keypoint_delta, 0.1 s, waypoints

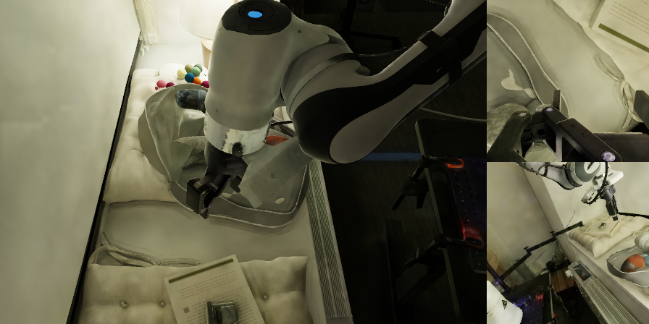R -41 543 345, -17 98 -4, -66 -15 -73, 75. Camera 744, 0 78 62, 100 0 0

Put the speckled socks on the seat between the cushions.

R523501550516504480472492520
